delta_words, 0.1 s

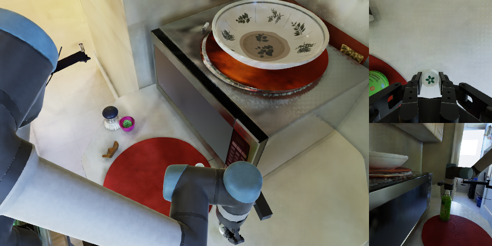R 113 778 239, -1 100 -1, 30 0 -95, 27. Camera 850, 0 79 61, 100 0 0

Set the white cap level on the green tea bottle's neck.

R left 1 up 70 away 5 tipaway 0 close 27
